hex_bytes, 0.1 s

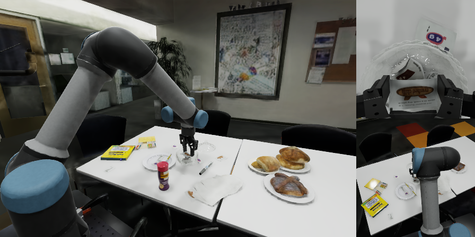R 45 465 880, 0 100 0, 59 0 -81, 54. Camera 527, -1 29 96, 100 3 0

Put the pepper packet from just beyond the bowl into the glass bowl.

8008008008008008007BB
